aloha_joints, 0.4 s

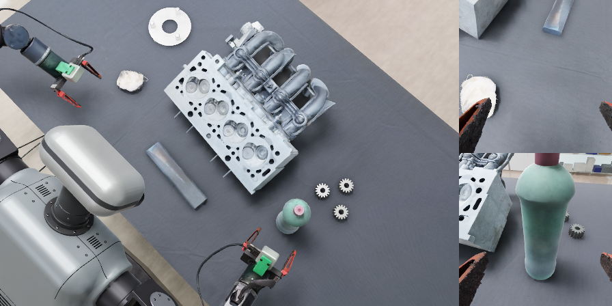R joints -19 94 -26 -138 -67 103, 313 -326 162, 94 15 -31, 16 -99 0, 94. L joints -11 88 -57 -38 38 80, 274 348 130, 17 -73 -66, -97 -23 0, 94. Camera 153 -307 1424, 20 18 -96, 69 -73 1
[-0.200, 1.529, -0.995, -0.668, 0.655, 1.399, 0.99, -0.331, 1.646, -0.458, -2.409, -1.174, 1.802, 0.99]

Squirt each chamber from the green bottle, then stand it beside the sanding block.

[-0.201, 1.529, -0.997, -0.669, 0.653, 1.401, 1.00, -0.252, 1.690, -0.520, -2.334, -1.138, 1.794, 1.00]
